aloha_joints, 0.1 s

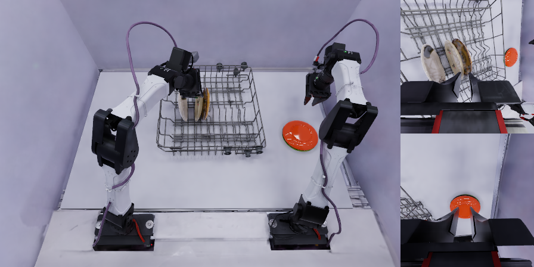R joints -15 134 131 -73 -1 -5, 464 -424 124, 24 -4 -97, -16 -99 0, 30. L joints -25 116 105 -36 10 -23, 459 44 177, 52 -45 -73, -22 -89 39, 22. Camera -117 47 858, 50 -1 -86, -1 -100 1
[-0.436, 2.029, 1.826, -0.627, 0.181, -0.402, 0.26, -0.263, 2.336, 2.290, -1.270, -0.017, -0.094, 0.36]

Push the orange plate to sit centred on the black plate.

[-0.427, 1.976, 1.828, -0.678, 0.207, -0.401, 0.26, -0.259, 2.381, 2.316, -1.269, -0.016, -0.082, 0.36]
